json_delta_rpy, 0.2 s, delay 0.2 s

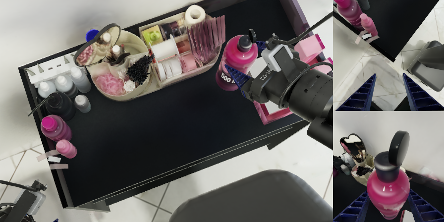R 392 -214 252, 81 41 -43, 45 -89 0, 67. L 242 278 145, 30 -37 -88, -78 -63 0, 55. Camera 142 40 1140, 21 -8 -97, -36 -93 0

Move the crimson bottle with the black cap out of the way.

{"right": {"position": {"x": -3.5, "y": 13.2, "z": -25.6}, "rotation": {"roll": 0.3, "pitch": 0.0, "yaw": 2.9}, "grip": 0.43}}
